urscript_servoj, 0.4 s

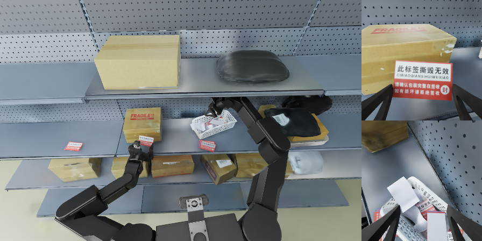R joints -93 35 77 -53 -93 38 66, 745 -196 168, 37 54 -76, 83 -56 0, 67. L joints 56 -53 -68 121 65 46 -16, 624 185 85, 94 -31 -17, -31 -95 1, 84. Torso joints 40. Base. Camera -4 64 925, 68 -9 -73, -15 -99 -2
servoj([-1.6217, 0.6100, 1.3442, -0.9164, -1.6242, 0.6576, 1.1483]) # right
rq_move(84) # right
servoj([0.9832, -0.9167, -1.1943, 2.1128, 1.1417, 0.7958, -0.2876]) # left
rq_move(41) # left
set_torso([0.040])
set_base([0.000, 0.000, 0.0000])

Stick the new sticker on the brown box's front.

servoj([-1.6195, 0.4767, 1.3406, -1.0653, -1.5717, 0.3484, 1.0995]) # right
rq_move(81) # right
servoj([0.8952, -0.9034, -1.1648, 2.0632, 1.1177, 0.7998, -0.1164]) # left
rq_move(50) # left
